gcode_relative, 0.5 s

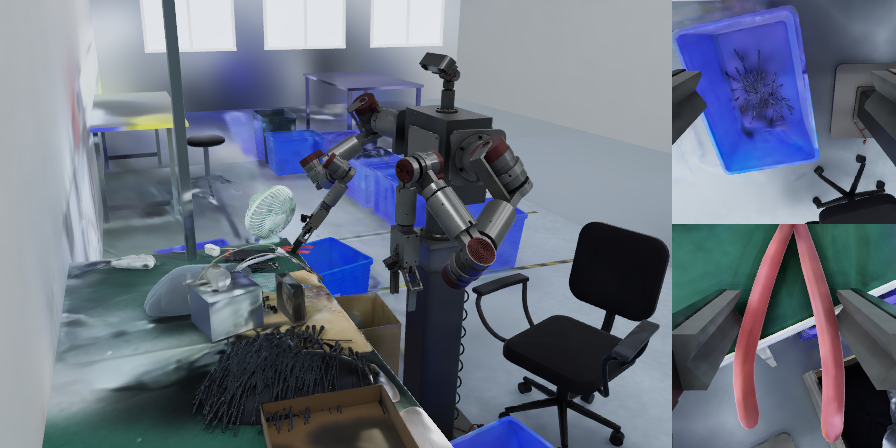R 380 -302 12, 53 -24 -81, -41 -91 1, 53. L 317 466 146, -1 0 -100, -1 -100 0, 82. Camera 938 1675 853, -32 -88 -34, -94 34 0

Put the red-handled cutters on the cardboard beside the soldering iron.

T1 G91 G1 X-3.0 Y0.3 Z1.2 A0.0 B0.1 C-0.3 S0.0
T2 G91 G1 X1.0 Y-2.8 Z0.0
